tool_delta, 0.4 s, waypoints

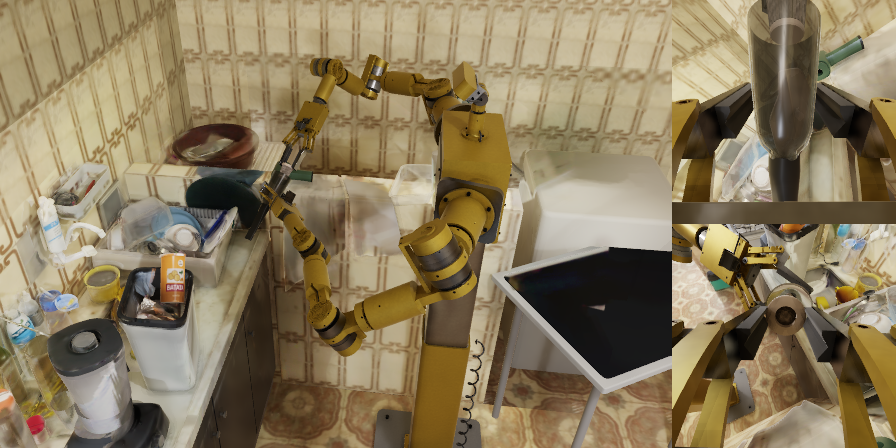R -154 970 1768, -41 62 -67, -84 2 54, 37. L -207 1038 1713, -32 14 94, 73 67 15, 57. Camera 1377, 0 56 83, 100 0 0

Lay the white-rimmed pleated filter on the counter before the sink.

R500508466498501499463 L497499500500499500459
